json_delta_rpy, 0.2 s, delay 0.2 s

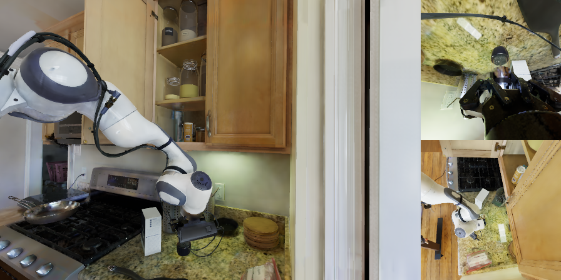R 661 -57 140, 45 47 -76, -73 68 -1, 53. Camera 48 -461 519, 90 43 1, 43 -90 2

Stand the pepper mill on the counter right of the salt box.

{"arm": {"position": {"x": 1.0, "y": 16.6, "z": -2.7}, "rotation": {"roll": 0.0, "pitch": -0.1, "yaw": 1.9}, "grip": 0.15}}
